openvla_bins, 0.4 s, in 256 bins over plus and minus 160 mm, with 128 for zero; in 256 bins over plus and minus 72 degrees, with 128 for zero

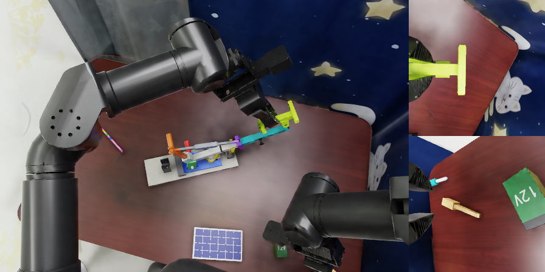R 324 336 821, 45 55 71, 43 -82 36, 30. L 178 -44 840, 59 44 68, 12 78 -61, 16. Camera 969, 0 -36 -93

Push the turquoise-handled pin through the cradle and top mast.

146 173 127 131 134 115 80 128 128 128 128 128 128 0
